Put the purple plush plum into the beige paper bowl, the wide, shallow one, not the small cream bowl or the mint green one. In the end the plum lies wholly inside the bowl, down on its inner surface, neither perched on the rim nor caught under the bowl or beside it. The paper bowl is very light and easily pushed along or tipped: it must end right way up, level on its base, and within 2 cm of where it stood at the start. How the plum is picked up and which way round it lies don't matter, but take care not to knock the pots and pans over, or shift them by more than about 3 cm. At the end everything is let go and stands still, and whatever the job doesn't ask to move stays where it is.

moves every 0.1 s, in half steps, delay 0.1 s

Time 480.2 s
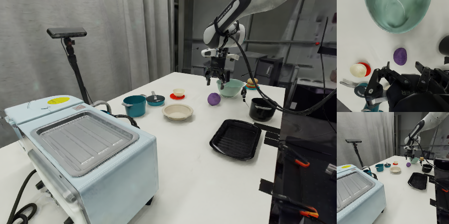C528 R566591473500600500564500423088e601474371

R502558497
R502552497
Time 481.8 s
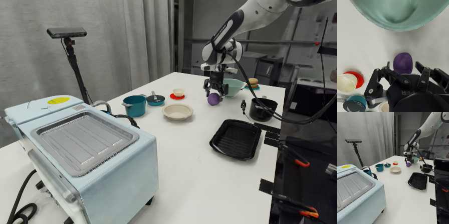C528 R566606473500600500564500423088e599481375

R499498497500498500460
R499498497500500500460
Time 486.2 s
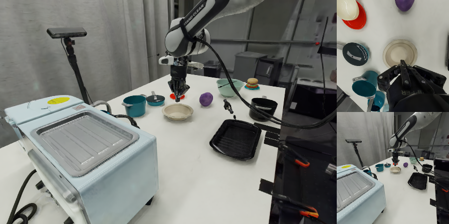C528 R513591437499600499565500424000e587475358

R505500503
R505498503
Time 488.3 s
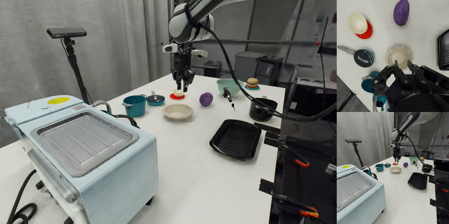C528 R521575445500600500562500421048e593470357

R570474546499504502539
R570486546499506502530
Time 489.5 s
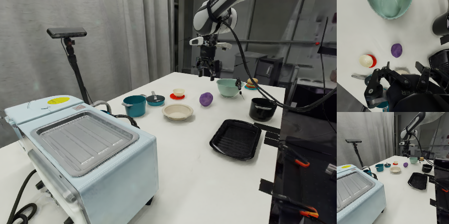C528 R552575466503600499551498414088e601470365

R498530518500500507500
R492530516502500508500
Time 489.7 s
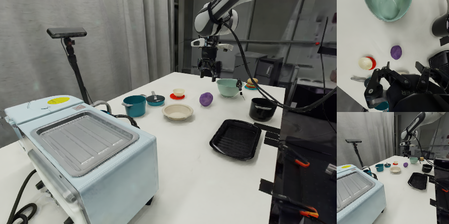C528 R554576467504600499550497414088e601470365

R491530518502500508500
R491530521502500508500
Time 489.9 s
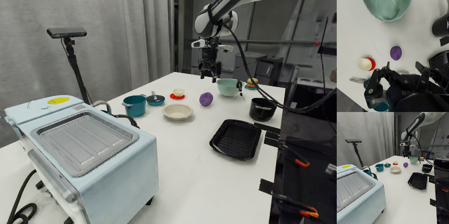C528 R554577467504600498550497413088e600471366

R493530522503500509500
R493530522503500509500
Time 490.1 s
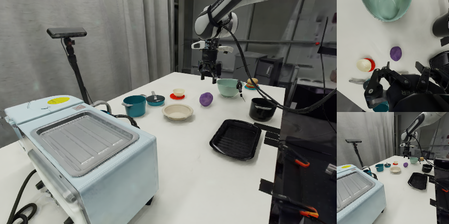C528 R555579467504600498549496413088e600471366

R491526521503500509500
R489520517503500509500
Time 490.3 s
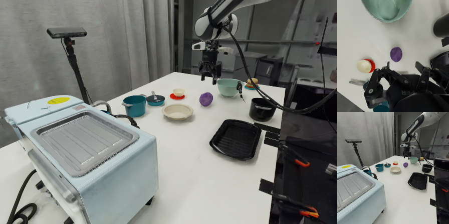C528 R555580468504600498549496413088e600472367

R486514515503498509500
R486512515503498509500
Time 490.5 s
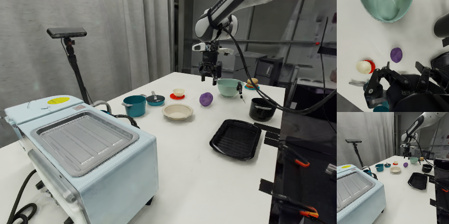C528 R555581468504600498549497413088e600472367

R486512515503498509500
R486512515503498509500
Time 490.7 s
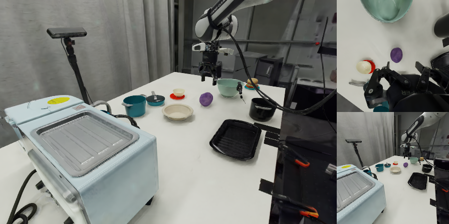C528 R555581468503600499549497413088e600472367

R491510511502498508500
R494508506
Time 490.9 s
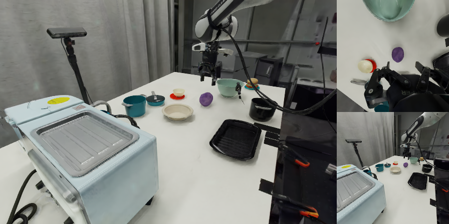C528 R554582469501600500549499413088e600473368

R496504502
R496500499
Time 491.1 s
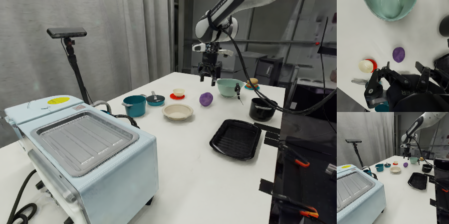C528 R554582470500600500549500413088e600473368

R495500497
R497498498
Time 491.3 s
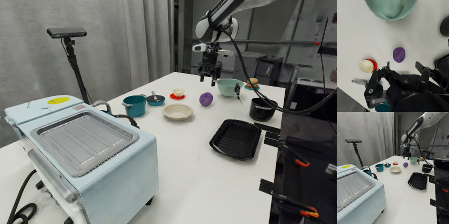C528 R554582470500600500550500413088e600473368

hold
hold
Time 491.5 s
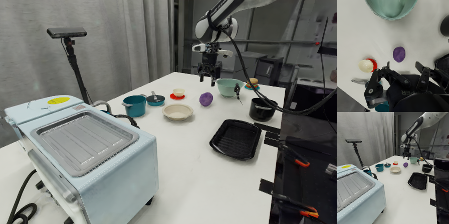C528 R553582470500600500550500413088e600473368

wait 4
R503528499
R507558500
R509562501
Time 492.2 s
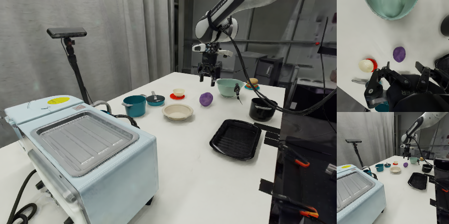C528 R553584470499600500550500413088e600474369

R510578499
R508578498
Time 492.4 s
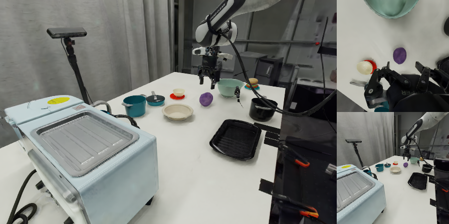C528 R554589470499600500549500413088e599476370

R504574498
R504566498
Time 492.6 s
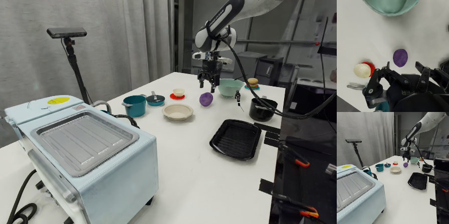C528 R554594470500600499549500413088e598478371

R504548498
R504538498
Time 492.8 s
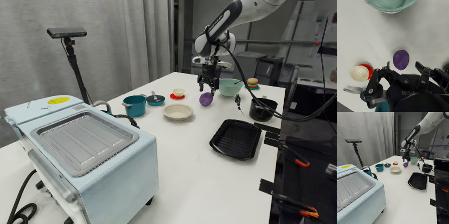C528 R554599470500600499549500413088e597479373

R502532497
R502530497
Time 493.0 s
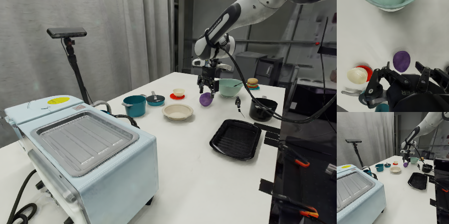C528 R554601470500600499549500413088e597480373

R502528497
R502528497
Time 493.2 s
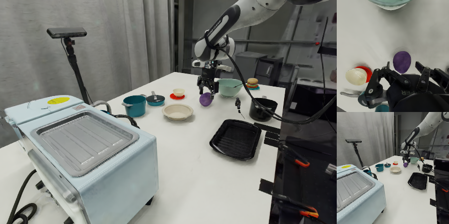C528 R554602470500600499549500413088e597481374

R504528498
R504528498
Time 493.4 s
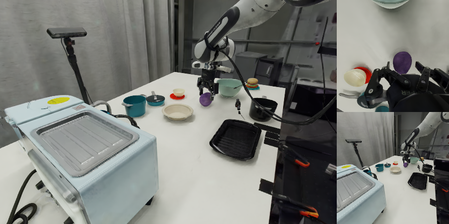C528 R554604470500600499549500413088e597482374

R504524498
R501518498
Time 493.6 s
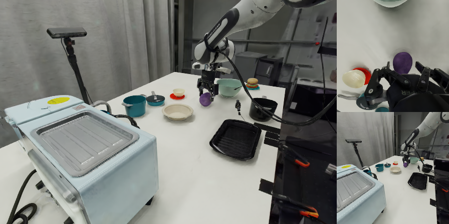C528 R554605470500600499549500413088e596482374

R501512498
R501508498
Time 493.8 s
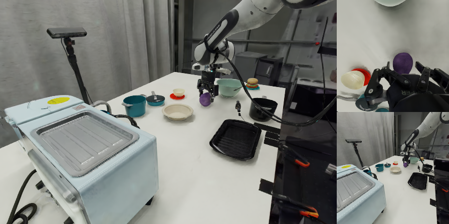C528 R554606470500600499549500413088e596483374

R501508498
R501508498
R501508498
R501506498
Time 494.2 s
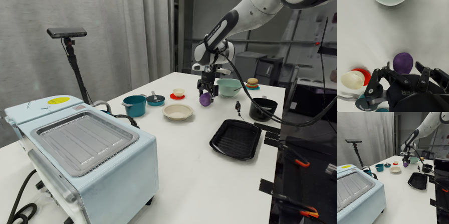C528 R554606470499600499549500413088e596483375

R501504498
hold
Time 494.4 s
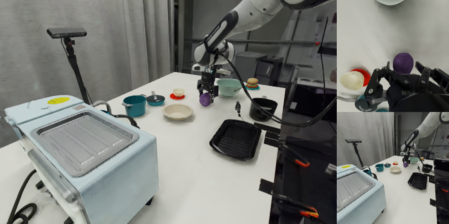C528 R554607470500600499550500413088e596483375

hold
hold
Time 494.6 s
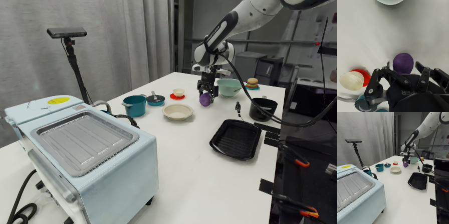C528 R554607470500600500550500413088e596483375

hold
R501498498500500500460
R501498498500500500460
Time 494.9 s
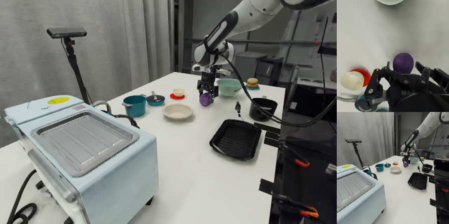C528 R554607470499600500550500413085e596483375

R501498498500500500460
R501498498501500498460
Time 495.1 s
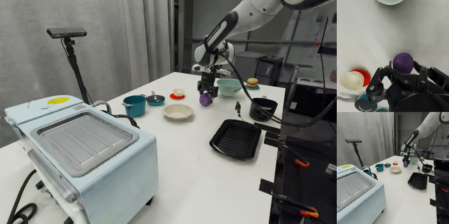C528 R554607470499600500550500413066e596483375

R501498498501500498460
R501498498500500500460
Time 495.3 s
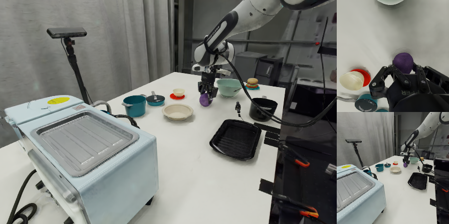C528 R554607470499600500550500413047e596483375

R502498497498500499460
R504498498498500499462
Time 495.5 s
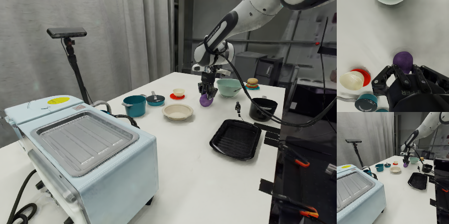C528 R554607470499600500550500413038e596483375

R504498498498500499463
R502498497498500499463
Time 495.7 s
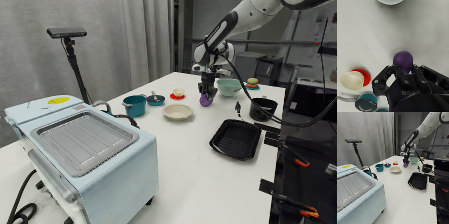C528 R554607470499600500550500413038e596483375

R502498497
R504498498
R504498498
R502500497
R502500497
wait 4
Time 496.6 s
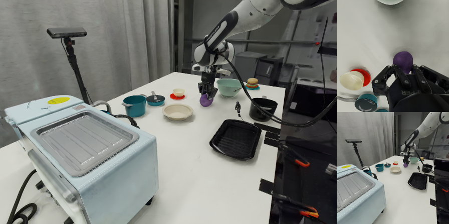C528 R554607470500600499550500413037e596483375

hold
hold
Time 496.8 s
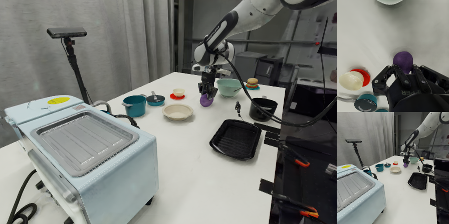C528 R555607470500600499550499413037e596483375

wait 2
R497474501
R495450497
